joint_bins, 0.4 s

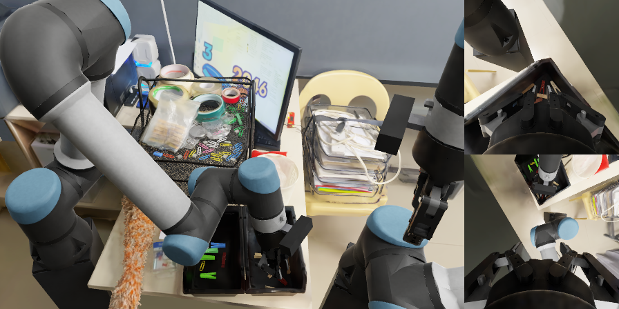R joints -160 -141 105 -49 -90 19, -128 -327 409, 0 -8 -100, 91 -41 3, 85. L joints -217 -69 121 -158 -95 17, -33 -172 52, -16 -26 -95, -85 53 0, 23. Camera -448 -87 794, 73 6 -68, 10 -99 2

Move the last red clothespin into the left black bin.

128 128 128 128 128 128 255 128 133 128 123 129 128 69
